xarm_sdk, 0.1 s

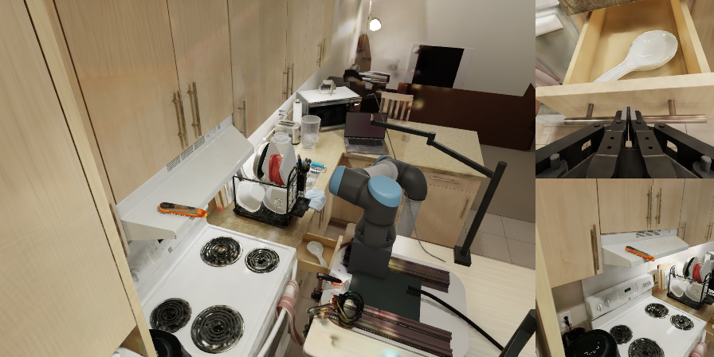R 133 -459 -77, 71 17 -68, 4 -98 -21, 1. Camera 6 1056 1392, 32 -77 -55, -93 -38 0
arm.set_servo_cartesian([132.6, -458.8, -76.7, -163.1, -44.6, -9.7])
arm.set_gripper_position(13)

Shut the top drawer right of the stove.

arm.set_servo_cartesian([113.5, -454.2, -107.9, -177.5, -53.9, 7.4])
arm.set_gripper_position(4)
